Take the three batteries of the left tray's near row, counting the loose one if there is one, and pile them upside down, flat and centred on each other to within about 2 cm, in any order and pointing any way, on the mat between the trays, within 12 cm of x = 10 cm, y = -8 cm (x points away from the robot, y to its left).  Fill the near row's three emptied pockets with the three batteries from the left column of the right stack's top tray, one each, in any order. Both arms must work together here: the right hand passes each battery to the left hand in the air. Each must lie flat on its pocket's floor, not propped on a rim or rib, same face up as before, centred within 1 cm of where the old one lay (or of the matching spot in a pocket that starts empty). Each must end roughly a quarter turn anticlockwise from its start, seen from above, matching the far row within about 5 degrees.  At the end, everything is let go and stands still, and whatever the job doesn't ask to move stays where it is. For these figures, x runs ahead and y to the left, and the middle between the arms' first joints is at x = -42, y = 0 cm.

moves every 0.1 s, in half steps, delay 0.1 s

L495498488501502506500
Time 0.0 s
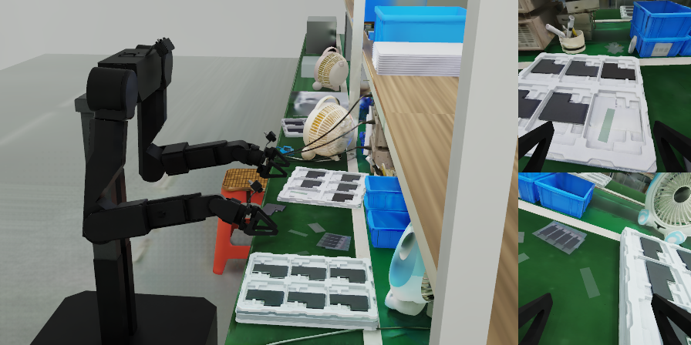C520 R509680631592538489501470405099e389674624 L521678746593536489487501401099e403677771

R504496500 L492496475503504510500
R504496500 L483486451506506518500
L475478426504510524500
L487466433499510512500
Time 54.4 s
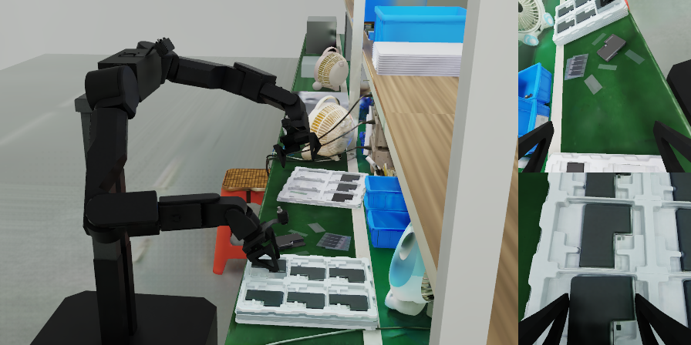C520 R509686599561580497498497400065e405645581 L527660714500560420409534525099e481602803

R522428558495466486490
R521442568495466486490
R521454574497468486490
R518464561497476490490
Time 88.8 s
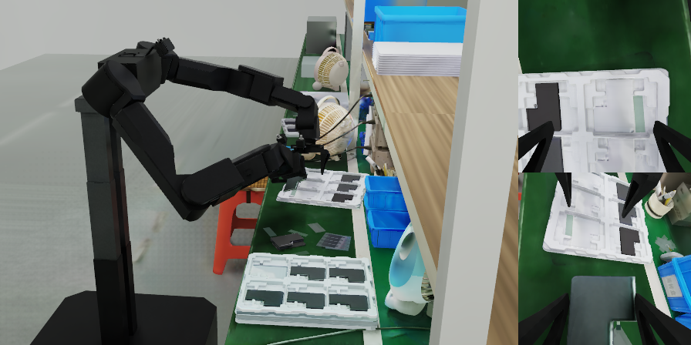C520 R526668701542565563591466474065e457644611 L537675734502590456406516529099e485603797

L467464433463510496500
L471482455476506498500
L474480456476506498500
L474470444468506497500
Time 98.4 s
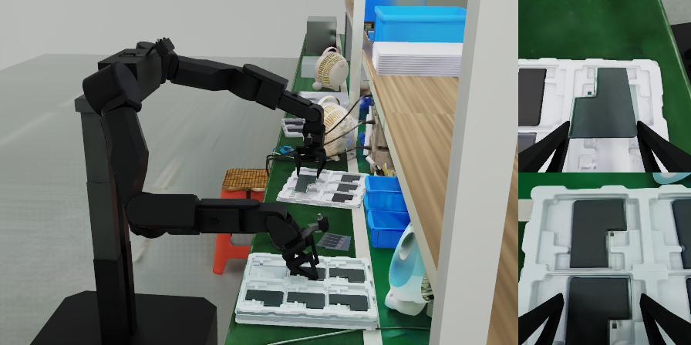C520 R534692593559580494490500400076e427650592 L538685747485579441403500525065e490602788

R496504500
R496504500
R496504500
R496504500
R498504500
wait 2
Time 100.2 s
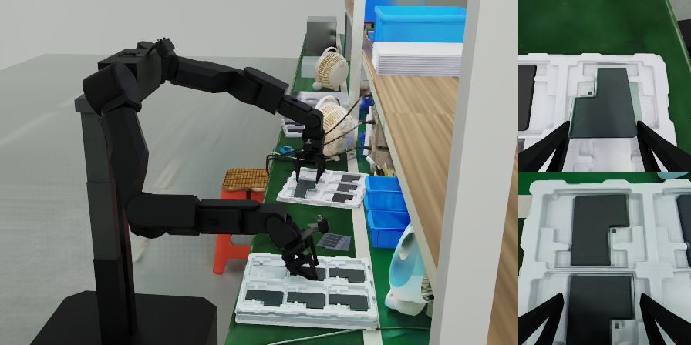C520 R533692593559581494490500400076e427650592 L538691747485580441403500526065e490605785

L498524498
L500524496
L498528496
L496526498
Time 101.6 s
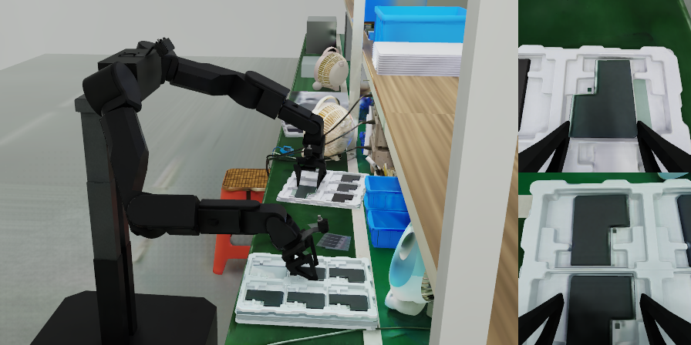C520 R533692593559581494490500400076e427650592 L538695747485579441403500525065e491607782

hold
R500502500 L498502500500500500514
R500506500 L498502500500500500509
R500508500500502500475 L500498500498500500507
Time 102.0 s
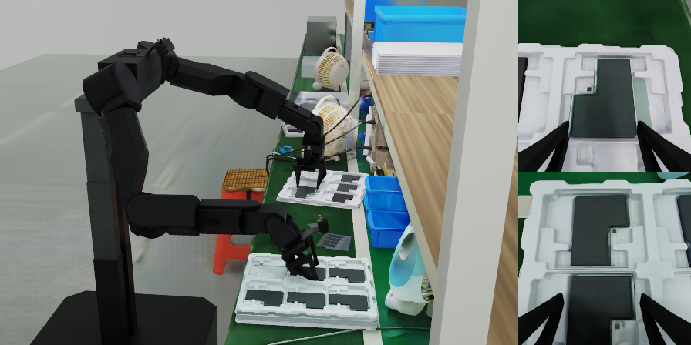C520 R534693593559580494490500400076e427650592 L537697747484580442403499526074e491608782

R498508500500502502475 L510486499
R498506502500500502485 L514480501
R498506500500500500487 L514478503498500496500
R500502496500500500487 L518468504497502494500
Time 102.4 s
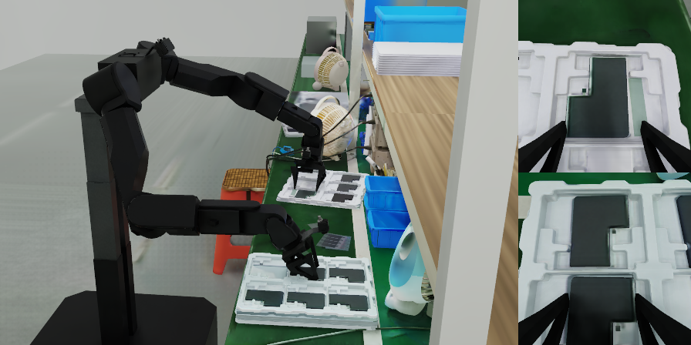C520 R534693593559580494490500401065e427650592 L537696747483579442403499526074e491607782

R497498492500500500487 L520458504497504494500
R501486488 L516444500495504492500
R505476485498500498490 L507436493493502493500
R507458489497498494490 L496424482487500491500
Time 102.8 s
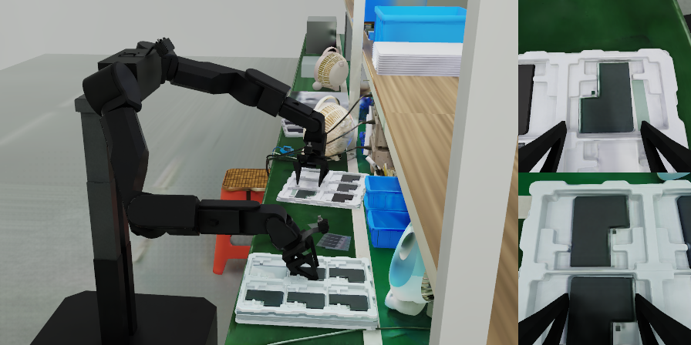C520 R534693593559580494490500400065e427650592 L538690745484579442404501529074e491604785

R508446495495494494490 L498416476483502488500
R507430511495484490490 L489418451478504484500
R507418525495476486490 L483426431478504484500
R506424540495472486490 L473442424477506486527
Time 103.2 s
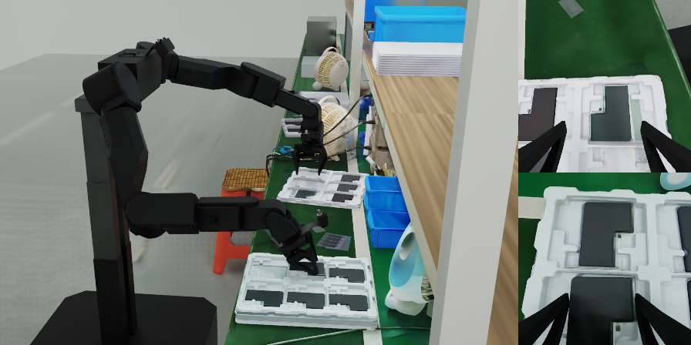C520 R534685597562578499502497400065e426648590 L537675736492574433405515528079e486601795

R501440548495472488490 L469460429481504488527
R498454546497474490490 L468476443485504491516
R497460555497474490490 L470474445485504491500
R496464561495474490490 L476466440485502489500e484526518
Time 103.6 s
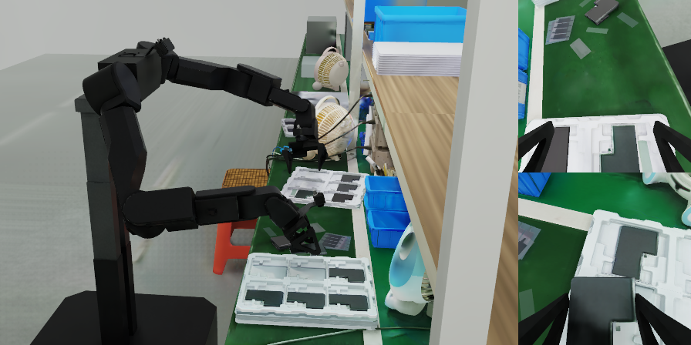C520 R534679607565576508519495402065e426647589 L533671723496568427407524528099e483604799

R496470563495476490490 L472468444485502491500e485526515
R494474567495476490490 L475472446483502494500
R493478573497474490490 L477472454487502491500
R491482575497474490490 L479472454487502493500
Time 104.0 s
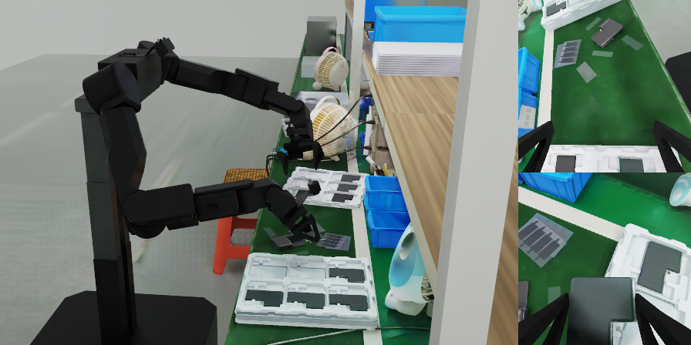C520 R533676618566573516532491406065e426647589 L529668714499563422408530526099e482607800

R492484579497474492490 L481476466489504495500
R492484585497472492490 L490484479494502497500
R494482583497472490490 L495486486
R496476581497474490490 L495488490
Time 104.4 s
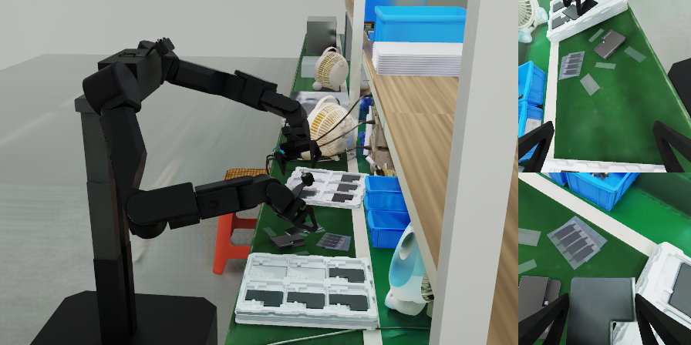C520 R531676632565572526548488413065e428648591 L527666710499561421409533526099e482609800

R496474581497474490490e518510518 L497488492
R500468580497474488490e522508520 L497490494
R504464582499474486490 L497490494
R504464580497472486490 L497490494
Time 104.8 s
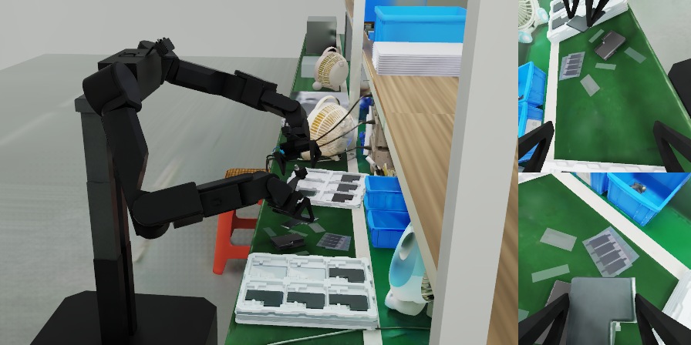C520 R529676649561570536563484424065e431650595 L527666710499561421409533526099e482609800

R501466576497474488490 L497490494
R502466578499474488490 L498492496
R500466580499474488490 L498494498
R502466578497474488490
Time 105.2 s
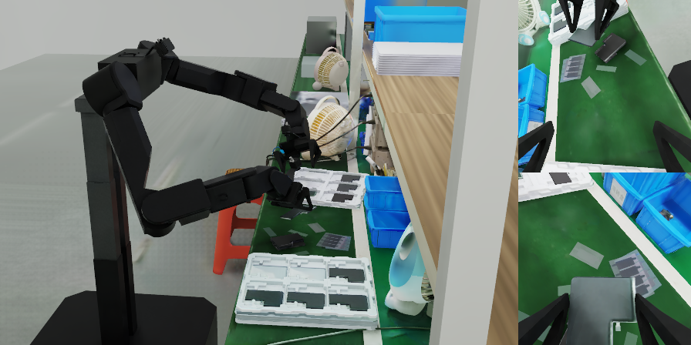C520 R528675661558569543573480434065e436650598 L527665709499560420409533526099e482609800

R502466580497474488490 L500500500
R502468578499474488490 L502504500
R499470576499474490490 L502504498
R501474572497476490490 L501508494
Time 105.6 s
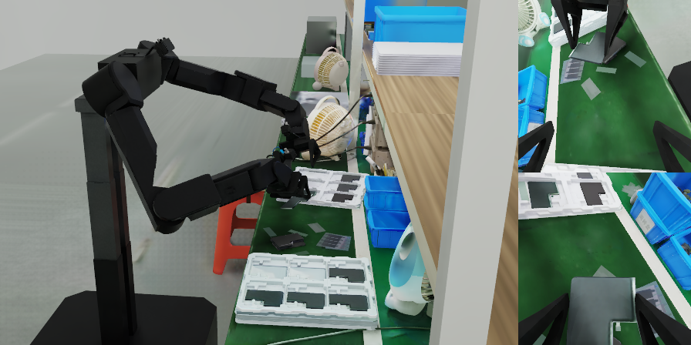C520 R527672677553567552582475449065e442650603 L527665709499559420409533526099e482609800

R503476572497476490490 L503510488
R503478568497478492490 L500512484
R506482540497486494490 L501510488
R507482529499488494490 L503510494
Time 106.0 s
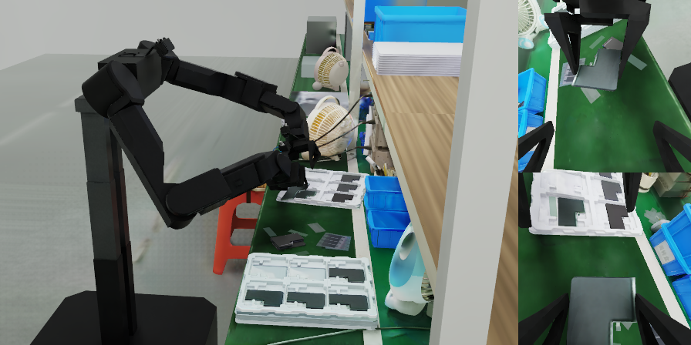C520 R526670690547566559588471463065e449649608 L526665706499559419409534526099e482610799

R507486525497490494490 L506512495
R505484534497490494490 L505512493
R503480534499488494490 L506514495
R506482523499490494490 L508514499
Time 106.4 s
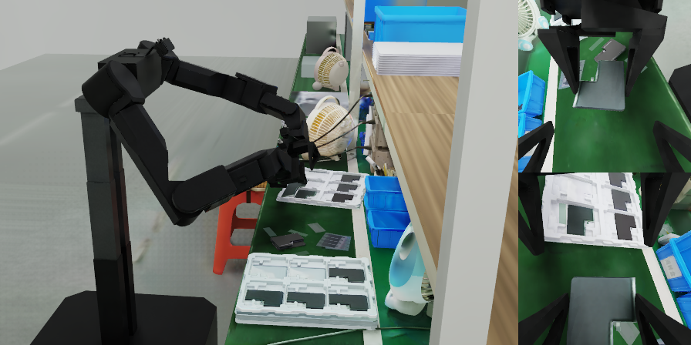C520 R525670696543566562590469470065e452648611 L526666704498558419410534526099e483611798

R509486513499494494490 L510514503
R507486511 L508512501
R505486512500496496490 L508512501
R507484513500496496490 L506512501
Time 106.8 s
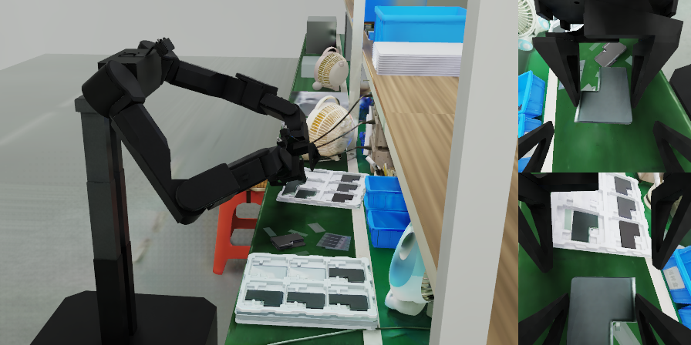C520 R525670698542566562591468472065e453648612 L526666704499558419410534526099e483611797

R507482513500494496490 L508512501
R507482513500494496490 L508512501
R509484505 L508510501e500510496
R508486501 L506508503
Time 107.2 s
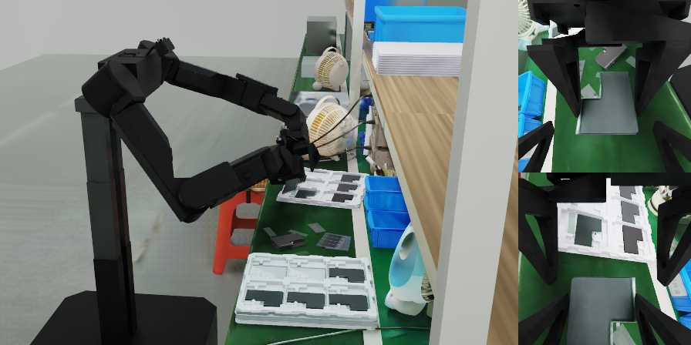C520 R525670701541566563591468475065e455647613 L526667704499559419410534526099e483611797

R508486499e500502504 L508506503
R508486499 L510504503
R508484499 L510504503
R504492496 L508502501
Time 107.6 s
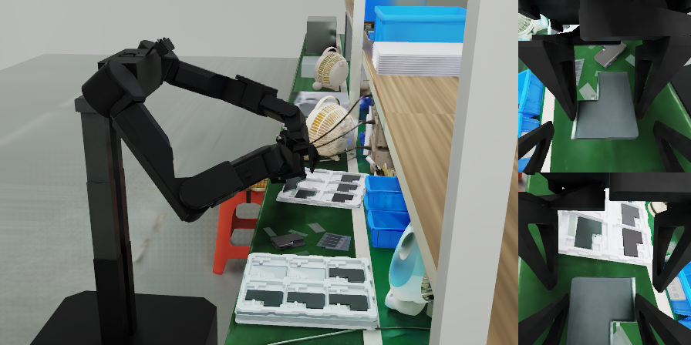C520 R525669702541565564591467476065e455648614 L526668704499559419409533525099e483612797

R503494494 L504502502
R504494496
R502496496
R502496498
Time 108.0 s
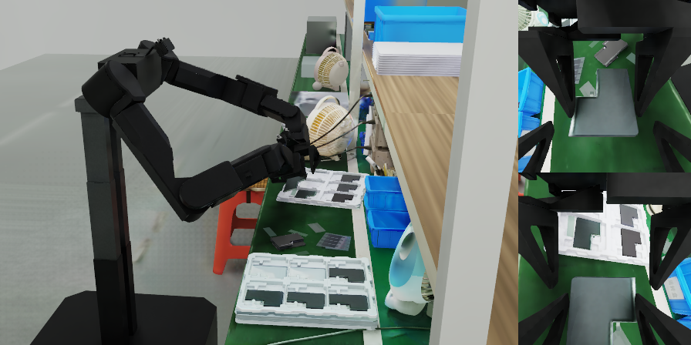C520 R526668701541565564591467475065e455648614 L527668704499559419409533525099e483612797

hold
L500500500498500500460
L500498500498500500460
L502498500500498500467
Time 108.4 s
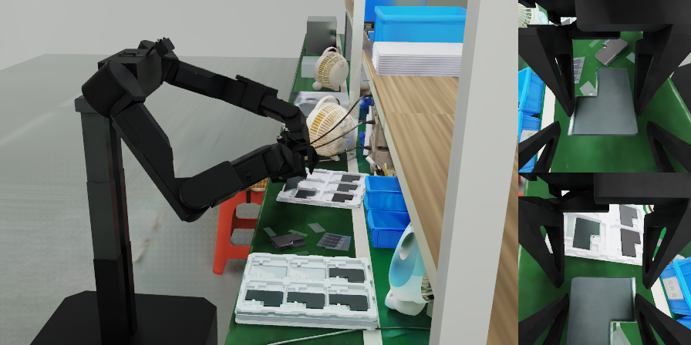C520 R526668701541565564591467475065e455648614 L527668704499559419409533526065e483612797

L502498500500498500487
L500500500500500500488
L500500500500500500488
L500500500500500500488
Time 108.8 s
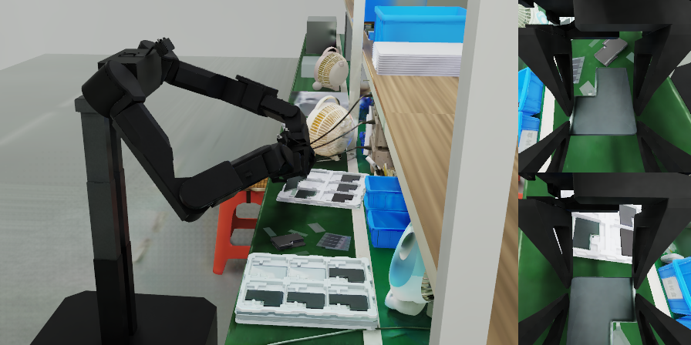C520 R526668701541565564591467475065e455647614 L527668704499559419409534526065e483612797

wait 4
R500500500500500500514
R498500500500500500513
R498500500500500500511
hold
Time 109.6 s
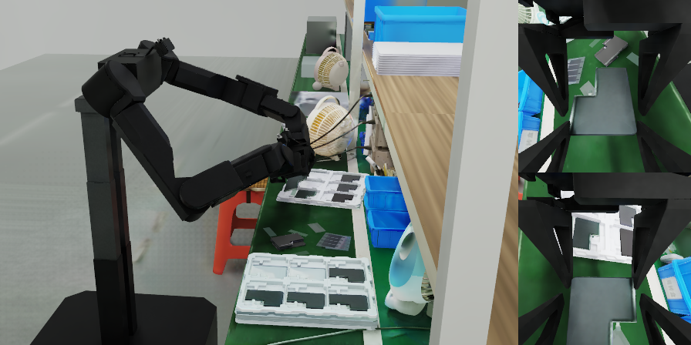C520 R526668701541565564591466475076e455647614 L527668704499559419409534525065e483612797

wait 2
R496498496 L500500504
R493494493 L503500508
R488488475500508502500 L506500523502498500490
R482482460502516504500 L510502537506498501490
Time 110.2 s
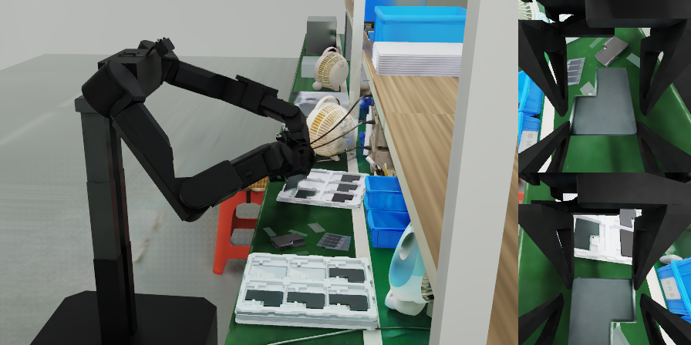C520 R526664699544565562590466472076e453648612 L526668704498559419409533526065e482612797

R480484442505524506500 L516502561512496503490
R475500434507528511500 L528498584516492502490
R481508454505520510500 L529492568512492501490
R497512452505518508500 L526498564510494501490
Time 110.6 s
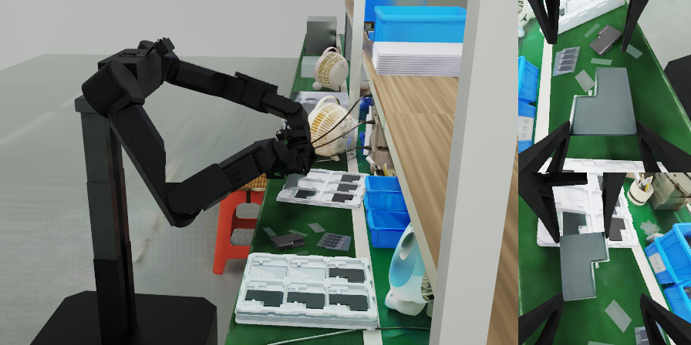C520 R524662688551565556586470458076e448650608 L529668715499565424408529526065e482609800

R510514443505520508500 L518506565512498503490
R513522422503526510500 L524506576514496503490
R516530418503526512500 L530502585514492501490
R517530426505524512500 L530502585514492501490
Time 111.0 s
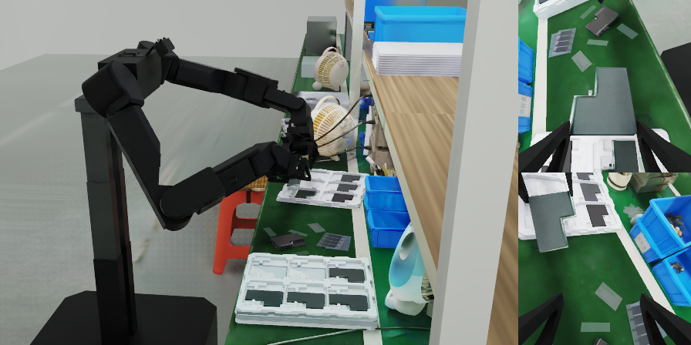C520 R528662677557565551579473445076e443650604 L532670726497570429407525528065e481605802

R520532422503526512500 L524504582512494503490
R512534439503520512500 L520502558508494501490e493492511
R512536439503520512500 L520502560510494501490e493492511
R515536432503522512500 L518502565508494503490
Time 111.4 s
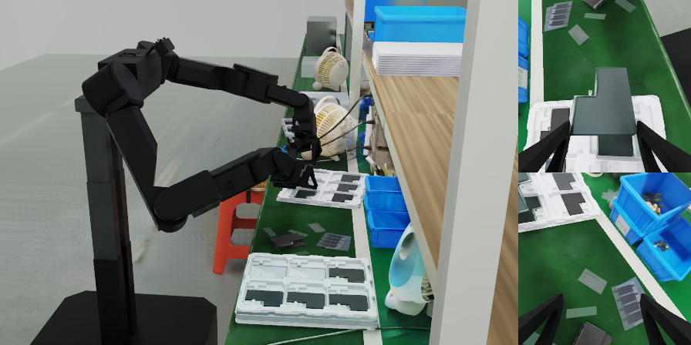C520 R532664667561566544572477435076e441650601 L534671737497575434407521529065e481602804

R520538418503526514500 L522504576510494503490
R512536433503520512500 L522498564510494501490
R512536437503520512500 L520498564510494501490
R513538432503522512500 L518502565510496503490
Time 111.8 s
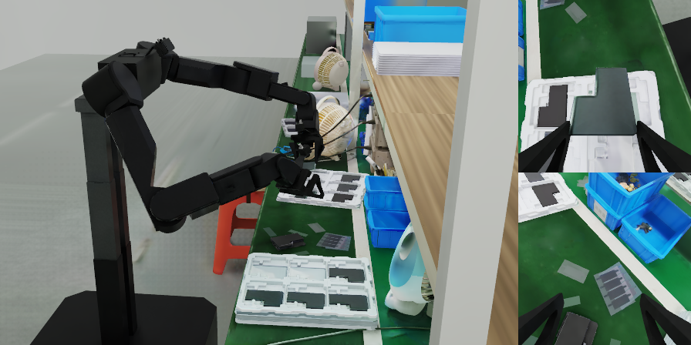C520 R536665655564567538564481425076e439649599 L537672747496578438406518528065e481600804

R518538418503526514500 L522504576512494503490
R512534433503520512500 L520500556508494501490
R514530434503520510500 L517504551510494501490
R519528430505524510500 L515508553512496501490
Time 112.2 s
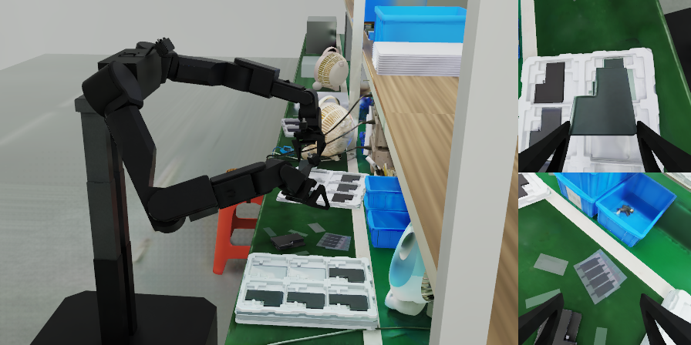C520 R540669644565569530554485417076e438649598 L540674758496582443405514527065e482597803

R522530415505528512500 L518510559512494503490
R516526434503520510500 L514504543508496501490
R518520434503518508500 L513510527508498501490
R525514429505522508500 L510516515506500501490
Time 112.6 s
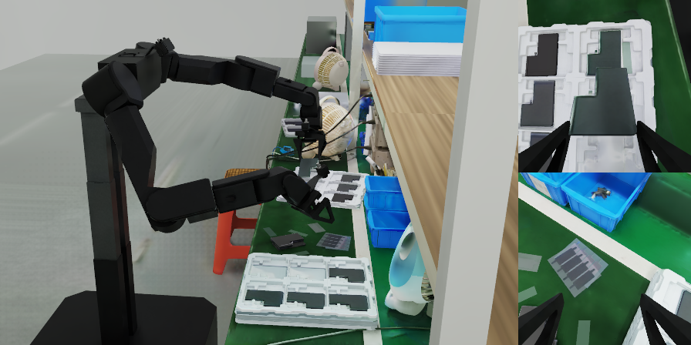C520 R543673633565572523543490410076e438648597 L541676768495586448404510525065e483596802

R528518413505528510500e512494501 L510522517506498501490
R519516432503522508500e508496501 L508516515
R518520438503520508500 L503520512
R522522436503522508500 L501524506504500502490
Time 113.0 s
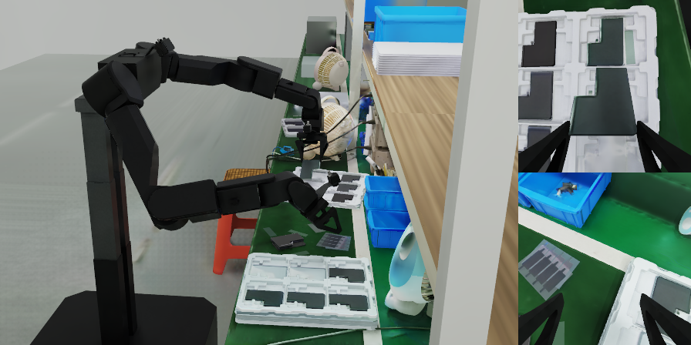C520 R547674620565574516530494405076e440647597 L543679770496587450404510524065e485597799

R526522421503526510500 L498530500
R520518442503520508500 L494528499
R519522444503520508500 L492526501
R520528438505524508500 L494522503
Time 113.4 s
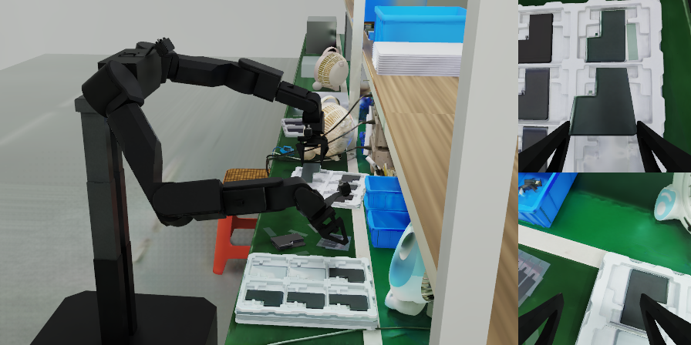C520 R552676608564576508517496402076e444644597 L543682770496587451404509525065e485598797

R525530429505528510500 L494524501
R524536435505528512500 L496530498
R519540448505526510500 L496530498
R511540465505520510500 L496526500504500502490
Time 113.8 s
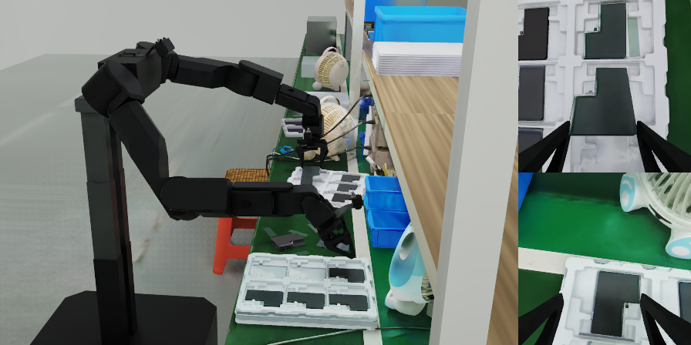C520 R557680595562579498499498400076e448641598 L543686770496587451404509525065e486600796

R502546482505512508500 L496526502
R503544490503508506500 L500526504504500500490
R499544494503506506500 L498532504506500499490
R500530500 L494528503
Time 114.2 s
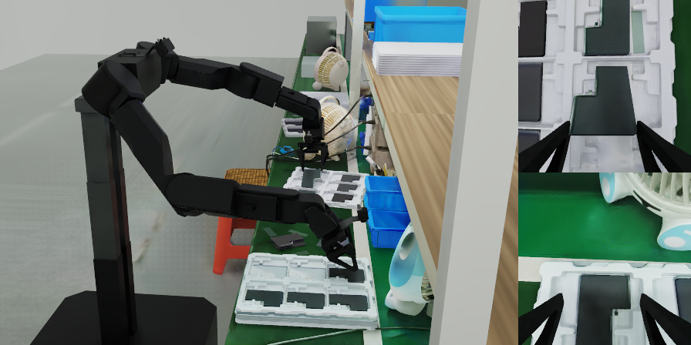C520 R558686592559580496492500400076e451639599 L544688771498588452404511524065e487602795

R498526502 L492528501
R500524504 L492532501504502504490
R501526506 L492534501506502503490
R499528506 L492534499506502503490
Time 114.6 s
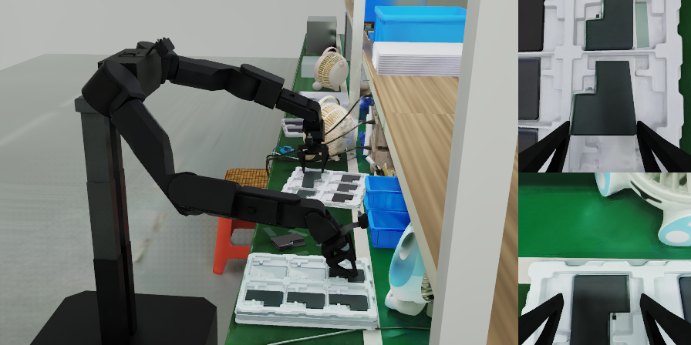C520 R558689591559580495491501400076e452639600 L545690771498588453404511524065e487603793

R499528506 L490534499506502503490
R499528506 L490536499506502503490
R499524508 L488530499
R499518508 L488524499
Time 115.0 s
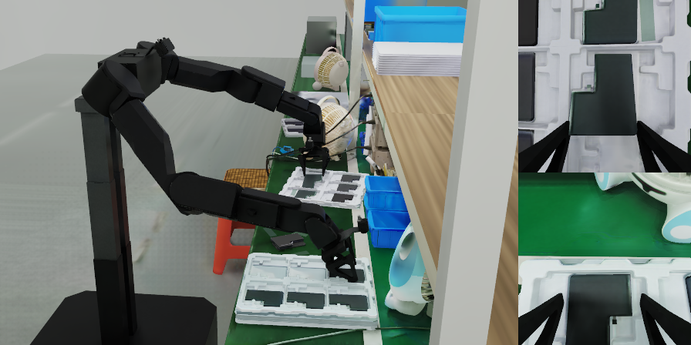C520 R558692591559580495491501400076e452639601 L546693771498589455404510524065e488604791

R499512508 L488518499
R499508506 L488518499
R499508506 L488518499
R499508506 L488518499
R499508506 L488516499
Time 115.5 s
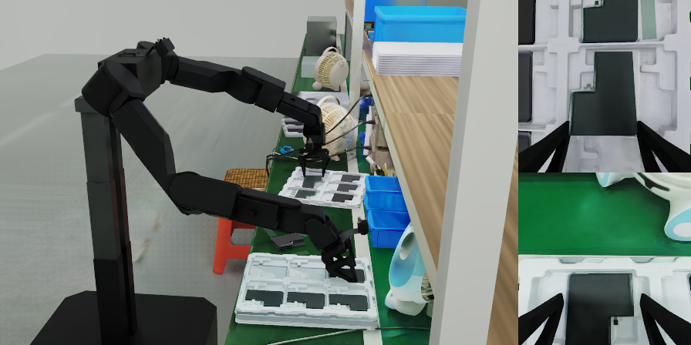C520 R557692591559581495491501400076e453639601 L545695771497589455404510525065e488605790

R498506504 L492510499
R500504502
hold
hold
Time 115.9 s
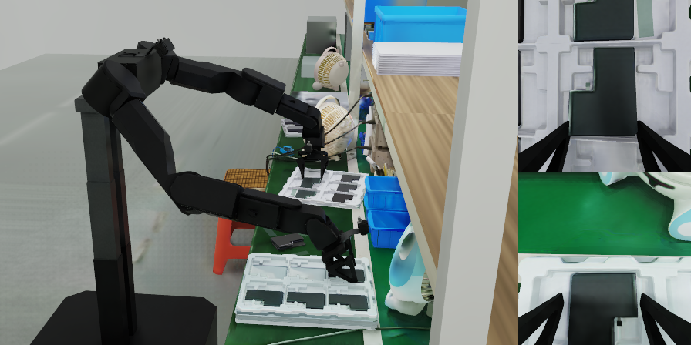C520 R558693592558581496491501400076e453639601 L544696771497590456404509525065e488606790

hold
hold
R498504500
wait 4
R498504500 L502498502500500498514
R498506500 L502498502500500498509
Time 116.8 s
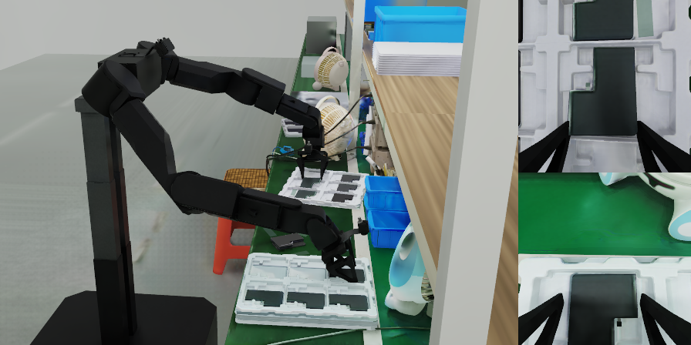C520 R558693592558581496491501400076e453639601 L544696771497590457404509525066e488606790

R498508500500500500475 L500498500498500500507
R498508500500500500475 L500496496
R498506502500500502485 L504492504
R498504502500500502488 L508486503498500498500
